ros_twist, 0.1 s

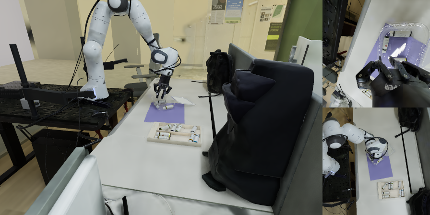R 447 39 92, -25 -16 -96, 81 51 -30, 31. Camera 682 -1194 570, -16 90 -41, 98 18 0

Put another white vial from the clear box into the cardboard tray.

twist: {linear: {x: -0.008, y: 0.042, z: 0.001}, angular: {x: -0.03, y: 0.01, z: -0.09}}
gripper: {position: 0.031}
